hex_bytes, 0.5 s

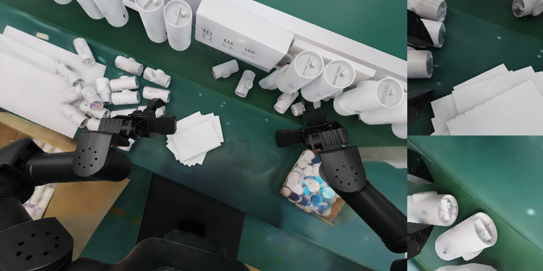R 381 750 156, 26 84 47, -33 -37 87, 63. L -153 731 132, 17 91 37, -1 38 -93, 67. Camera 764, 0 100 8, 100 0 0

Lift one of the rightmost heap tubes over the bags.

80080080080080080067A7E480984C8027F27FB7EC
